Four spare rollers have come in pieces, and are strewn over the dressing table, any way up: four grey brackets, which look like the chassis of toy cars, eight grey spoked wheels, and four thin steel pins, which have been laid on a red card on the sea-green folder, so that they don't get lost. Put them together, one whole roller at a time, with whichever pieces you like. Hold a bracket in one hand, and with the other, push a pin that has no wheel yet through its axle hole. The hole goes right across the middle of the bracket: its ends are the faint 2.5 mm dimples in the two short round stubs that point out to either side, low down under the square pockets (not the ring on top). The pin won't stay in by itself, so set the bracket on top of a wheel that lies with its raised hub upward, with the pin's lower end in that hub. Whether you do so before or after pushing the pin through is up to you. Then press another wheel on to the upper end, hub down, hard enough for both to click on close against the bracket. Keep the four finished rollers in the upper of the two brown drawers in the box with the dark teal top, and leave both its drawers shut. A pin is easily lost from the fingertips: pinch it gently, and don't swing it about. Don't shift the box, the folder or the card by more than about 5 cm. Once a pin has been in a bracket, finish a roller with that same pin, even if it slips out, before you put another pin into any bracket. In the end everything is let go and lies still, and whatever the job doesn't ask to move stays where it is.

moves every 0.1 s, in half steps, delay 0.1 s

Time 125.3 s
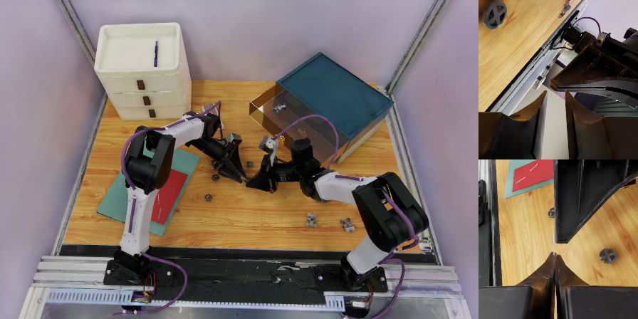C560 R503717355406531514526542587000 L501719359581540458553419525019

L506472487505502496500
L506472487505502496500
L507472489505502496500
L505474490
L503482490
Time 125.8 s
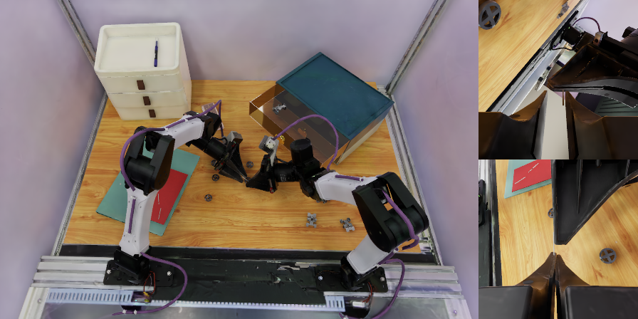C560 R503717355406531514527542587000 L502716359582540459552417522019

L500492494
L499502496
L499506498
L500506500
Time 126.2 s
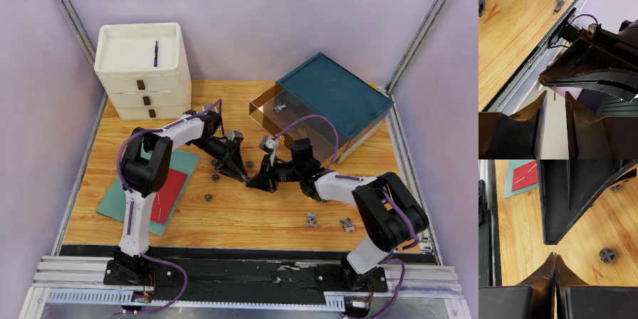C560 R503718355406531514527542587000 L502715358582540458551417522019

L500504500
L501504502
L498504501
L499504503
L501504502
L501504502
L501504502
L500504500500500500494
L501504502500500500494
L500504500500500500490
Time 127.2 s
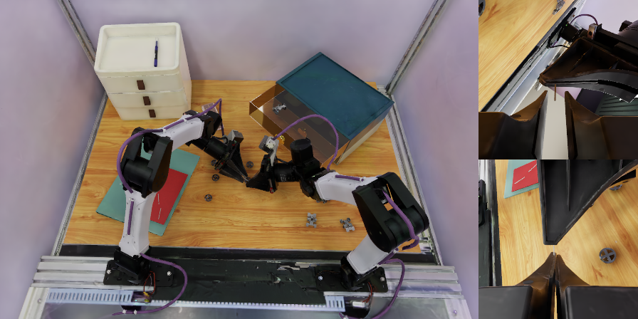C560 R503717355406531514527542587000 L502715358582540458551417522014

L500504500500500500492
L498504501500500500494
L500504500500500500496
hold
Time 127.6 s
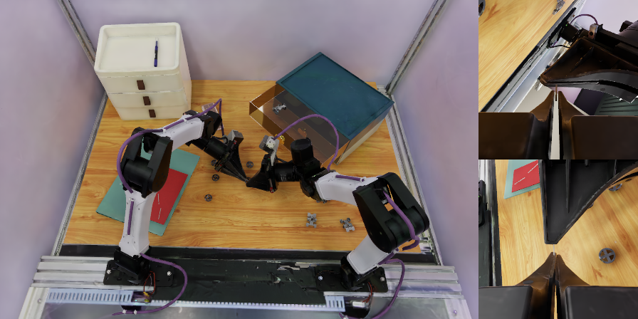C560 R503717355406531514527542587000 L502715358582540458551417522000

hold
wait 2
R500502500500500500530 L500504500498500501504
R500504500500500500530
R500502500500500500522
